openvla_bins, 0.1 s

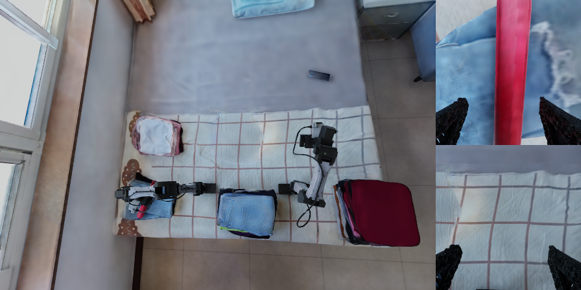R 502 -41 1106, 12 -31 94, 99 -2 -13, 94. L -481 370 1355, 8 50 86, -92 -30 26, 81. Camera 1459, -14 -21 -97

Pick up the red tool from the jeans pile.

128 128 128 128 128 128 255 128 131 133 128 128 128 217
